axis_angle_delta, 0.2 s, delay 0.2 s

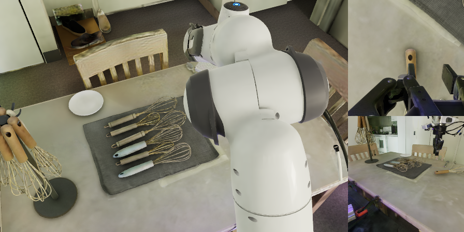R 626 -236 154, 1 1 -100, 82 58 1, 41. Camera -28 204 958, 59 -24 -77, -37 -93 0

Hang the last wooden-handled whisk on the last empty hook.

position: 1.7 -4.0 -3.2; rotation: -0.42 -0.15 0.89 5.0; gripper: 4.1
